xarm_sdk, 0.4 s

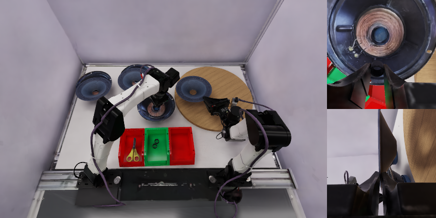R 382 -223 130, 93 35 -10, -9 -5 -99, 2. L 353 32 130, 35 22 -91, 57 -82 2, 19. Camera -112 10 856, 51 -1 -86, -1 -100 0
right.set_servo_cartesian([382.4, -223.3, 130.0, -95.7, -1.2, -69.1])
right.set_gripper_position(19)
left.set_servo_cartesian([352.6, 32.2, 130.4, 178.6, -24.1, 35.2])
left.set_gripper_position(186)

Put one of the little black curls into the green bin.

right.set_servo_cartesian([382.4, -223.3, 130.2, -95.7, -1.2, -69.1])
right.set_gripper_position(1)
left.set_servo_cartesian([287.1, 22.3, 136.7, 180.0, -22.4, 29.1])
left.set_gripper_position(47)
